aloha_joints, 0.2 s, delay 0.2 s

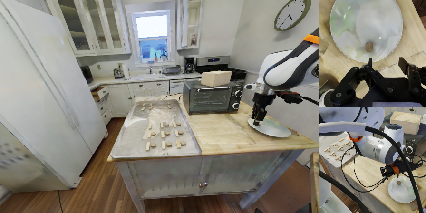R joints -39 1 6 -156 -6 155 -45, 329 -206 59, -5 1 -100, -31 95 2, 63. Camera 298 483 428, 71 -53 -47, -63 -78 -7
[-0.673, 0.025, 0.105, -2.715, -0.109, 2.699, -0.781, 0.71]

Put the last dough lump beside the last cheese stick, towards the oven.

[-0.712, 0.022, 0.070, -2.706, -0.071, 2.726, -0.900, 0.71]
